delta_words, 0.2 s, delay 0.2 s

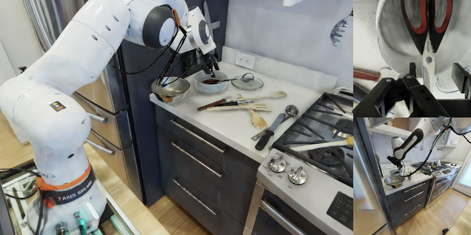R 183 517 1113, 39 91 16, 46 -34 82, 50. Camera 630, -1 58 81, 100 2 0

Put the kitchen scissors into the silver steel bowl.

R right 11 down 3 away 9 cw 2 tipright 1 close 1
